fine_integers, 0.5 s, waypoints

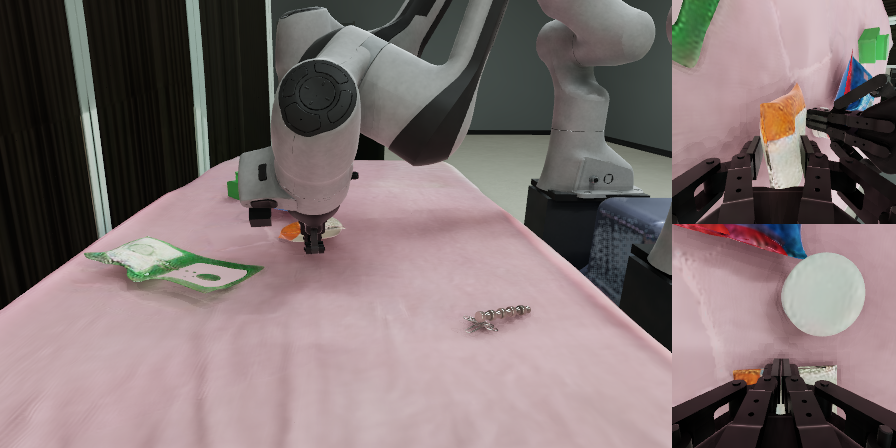R 582 126 30, 1 0 -100, -98 -17 -1, 1. L 560 224 47, 12 -78 -62, 13 -60 79, 34. Camera 470 911 266, 7 -95 -30, -100 -8 0
58202,12620,2965,-24044,20178,-121,146,56028,22381,4663,22262,2084,707,3387

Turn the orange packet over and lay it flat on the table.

58133,10799,7809,-24115,20115,-79,0,56163,23072,6528,22252,2109,947,19
